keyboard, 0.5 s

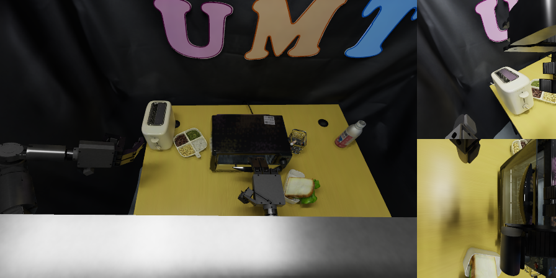R 167 761 266, -23 95 22, -53 7 -84, 124, tips -60 -29 152, -105 -172 146, -80 -192 142, -6 -90 64. L -379 664 405, -32 44 84, 94 7 33, 128, tips -62 48 146, -95 191 126, -74 219 119, -11 105 32. Base. Camera 970, 0 85 53, 100 0 0

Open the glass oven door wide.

R> d1 f18 w13
